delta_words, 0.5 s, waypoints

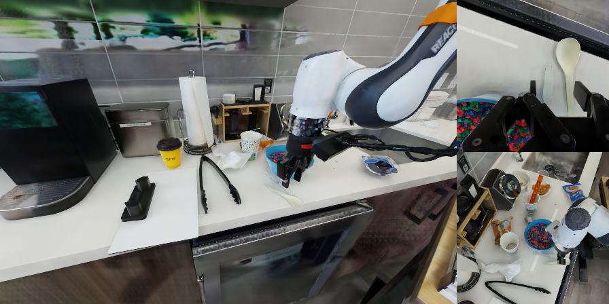R 200 323 385, 2 100 -1, -85 1 -53, 54. Camera 370, 0 49 87, 100 0 0

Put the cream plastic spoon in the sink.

R right 3 down 8 near 44 tipleft 1 close 1
